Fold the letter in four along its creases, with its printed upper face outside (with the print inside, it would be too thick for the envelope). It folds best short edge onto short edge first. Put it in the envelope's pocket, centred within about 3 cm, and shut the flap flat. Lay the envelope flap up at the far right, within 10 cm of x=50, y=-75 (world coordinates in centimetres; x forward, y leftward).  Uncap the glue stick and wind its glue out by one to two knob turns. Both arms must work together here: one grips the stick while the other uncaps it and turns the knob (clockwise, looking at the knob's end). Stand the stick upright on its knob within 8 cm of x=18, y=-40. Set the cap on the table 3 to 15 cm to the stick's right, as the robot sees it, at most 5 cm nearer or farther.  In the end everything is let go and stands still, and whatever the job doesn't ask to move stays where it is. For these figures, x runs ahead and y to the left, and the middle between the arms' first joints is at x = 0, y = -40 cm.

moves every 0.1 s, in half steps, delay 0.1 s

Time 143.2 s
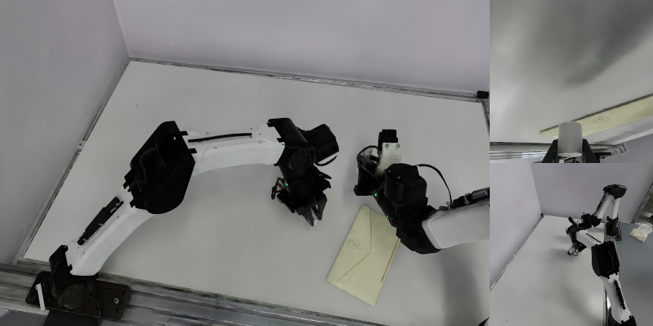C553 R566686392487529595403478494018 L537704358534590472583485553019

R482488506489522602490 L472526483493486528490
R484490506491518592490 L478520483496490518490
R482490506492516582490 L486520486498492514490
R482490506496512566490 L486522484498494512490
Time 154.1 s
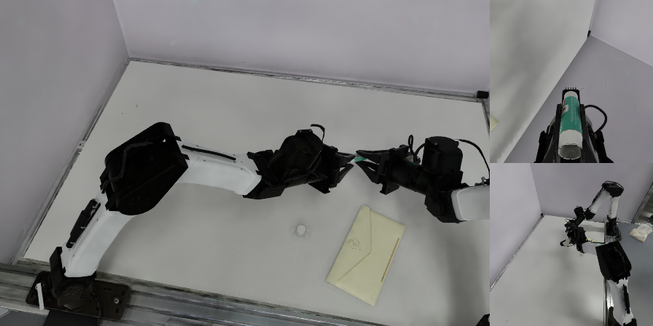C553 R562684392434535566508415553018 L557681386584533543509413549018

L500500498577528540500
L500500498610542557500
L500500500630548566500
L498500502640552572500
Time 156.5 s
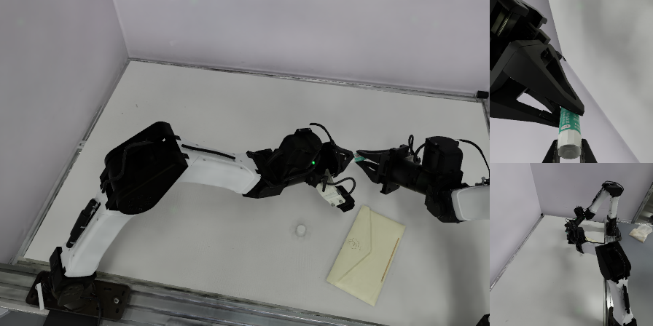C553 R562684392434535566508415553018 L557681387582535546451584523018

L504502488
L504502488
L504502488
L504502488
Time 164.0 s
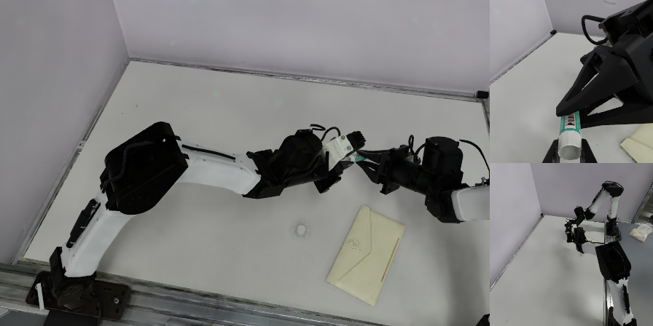C553 R562684392434535567508415552018 L557681386583536543533531411018

L504492496650558576500
L504492494650558576500
L504494494650558576500
L504494494648558576500
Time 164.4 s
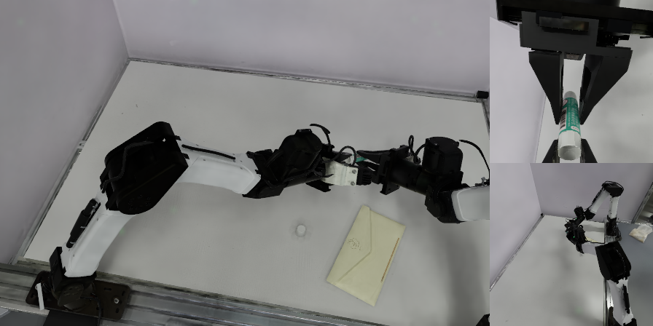C553 R562685392434535566508415553018 L557682386582536544489586450018

L504494494648558576500
L504496492609544555500
L504498492569528536500
L504498492536514517500
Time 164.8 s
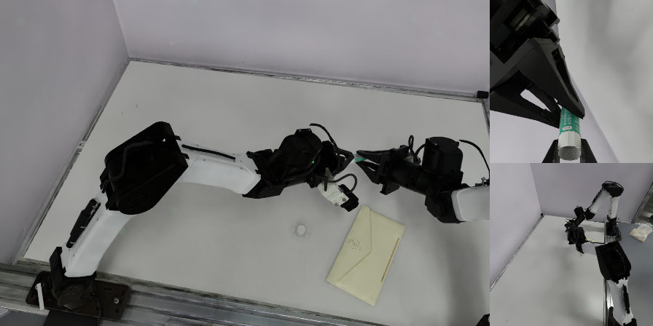C553 R562685392434535566508415553018 L557681387582535545453587517018

L504500492516508508500
L504500492508504504500
L504500492
L504500494
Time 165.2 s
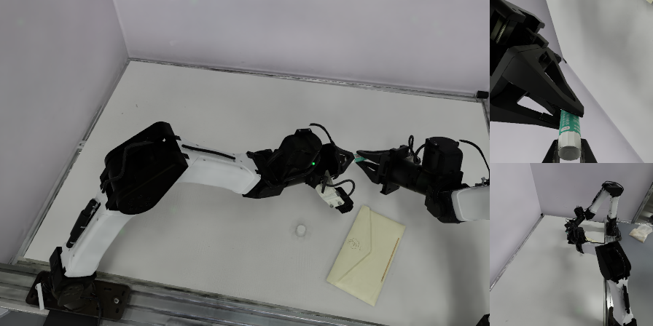C553 R562685392434535566508415553018 L557681387582535545451583525018

L504500494
L502500494
L502498494
L502500494
L502500494
L502498494
L502500496
L502500496
L502498496
L502500496
L502500496
L502500496
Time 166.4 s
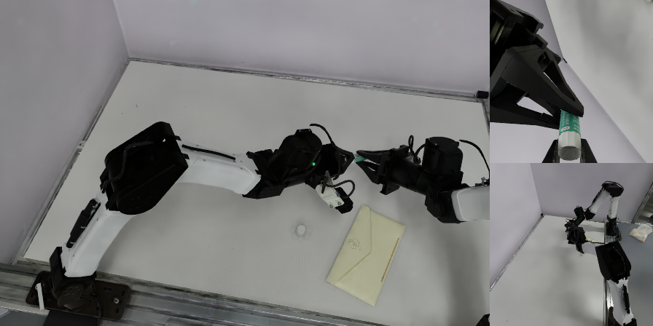C553 R562685392434535566508415552018 L557681387582535546450583525018

L502500496
L502500496
L502500496
L502500496
hold
L502500496
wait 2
L502500496500502500530
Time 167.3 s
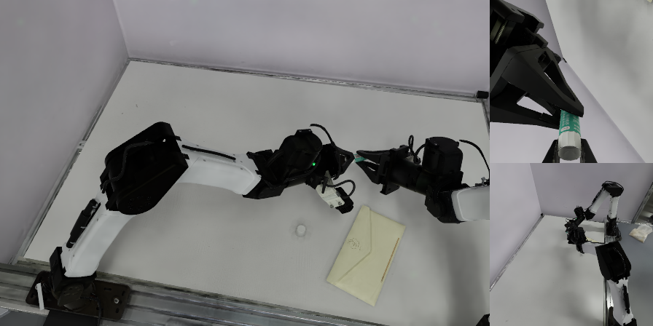C553 R562685392434535566508415552018 L557681387582535546450583525018

L502500498500502500530
L500500500500500500521
L489500524
L485500536500490500500
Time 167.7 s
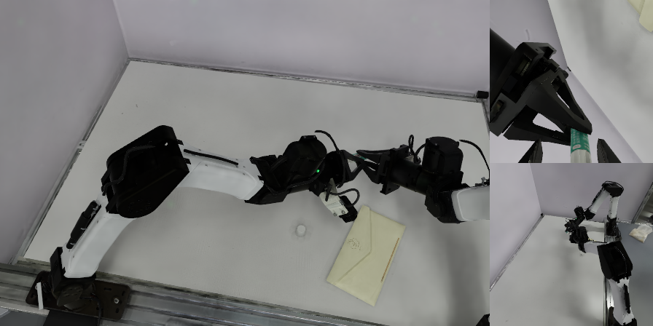C553 R562684392434535567508415552018 L560681381584535541452584527047

L485500534500492500500
L487498530500492500500
L489500522502494500500
L496500510
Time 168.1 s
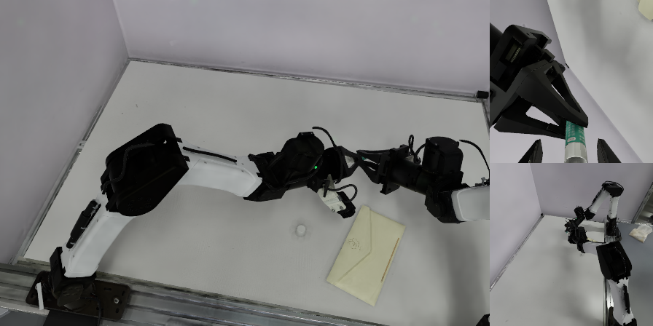C553 R562684392434535567508415552018 L558681384583535543451584526047

hold
L476490485
L451480471
L453478471
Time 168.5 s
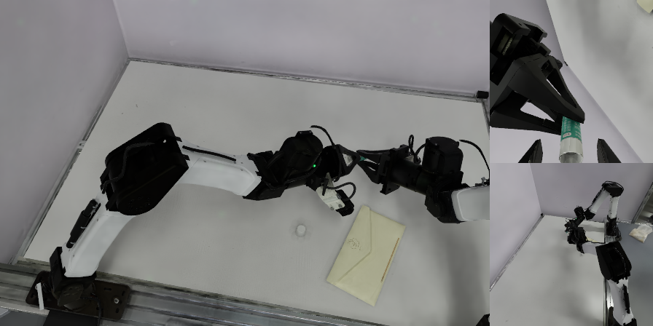C553 R562684392434535567508415552018 L556683384582537543450583525047

R500502500525488477490 L445446472502500494500
R504498504549478453490 L439432480504500492500
R504498502572468432490 L422444492490500500500
R504500502582462418490 L422446510476502505500
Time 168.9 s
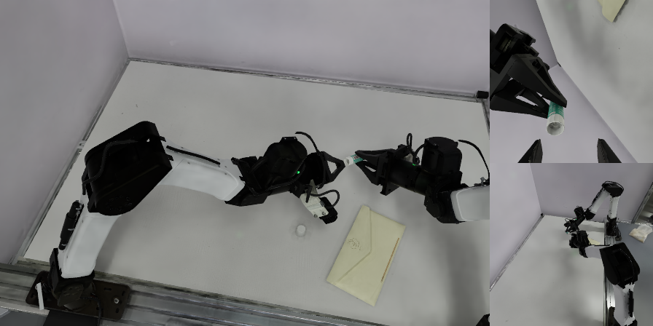C553 R561684391434535566496410543018 L547683381581539543448582524047

R504500502588458412490 L423456532462500507500
R504500502593458408490 L417482536452502515500
R474494499580462424490 L417500524446504517500
R446486497566468438490 L424504508444506516500
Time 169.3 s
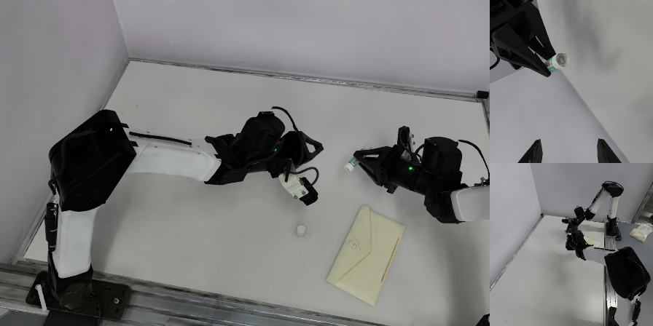C553 R561684391434534567456410503018 L534678388578547541445583510047

R444486496547478459490 L448492493456508509500
R430482494541482467490 L452478487458506505500
R430482494541486471490 L450474485456506503500
R444484498535490475490 L458472485464506501500
